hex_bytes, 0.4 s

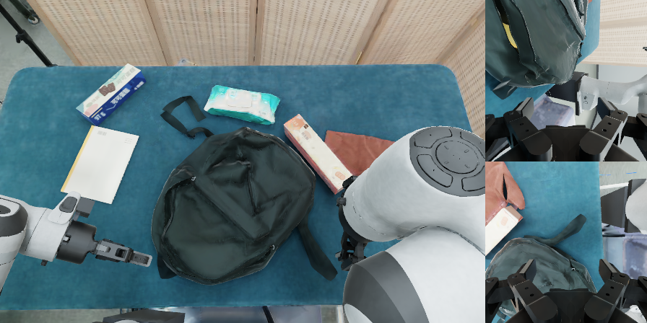R 176 573 97, 0 100 -1, -13 -1 -99, 85. L -209 687 54, 85 48 -22, 47 -88 -9, 85. Camera 841, 0 93 37, 100 0 0

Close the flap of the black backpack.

80A8087F981980582000582D88470C8AE7F580100A
